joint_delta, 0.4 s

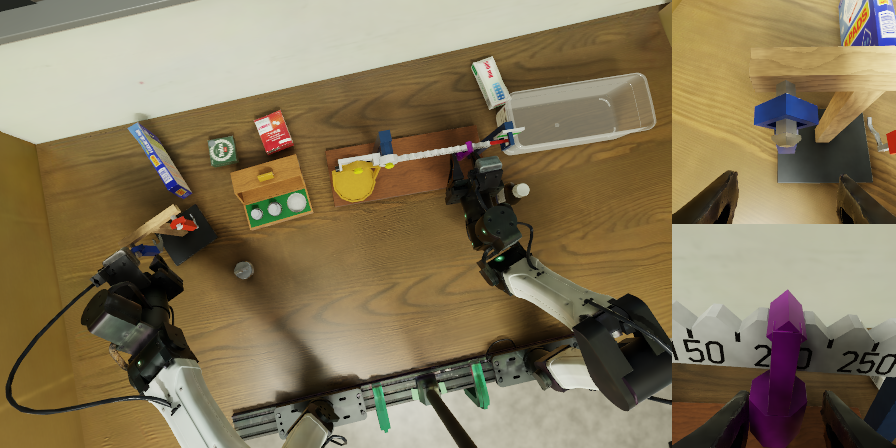R joints 18 106 41 54 21 1, 476 -163 154, 98 -6 -19, -6 -100 2, 36. L joints 36 97 70 -17 10 10, 395 504 174, 66 27 -70, 38 -93 -1, 45. Camera 330 135 935, 9 -1 -100, -22 -97 -1

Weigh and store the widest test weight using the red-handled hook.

R521438437503513505501 L446478480501468462501
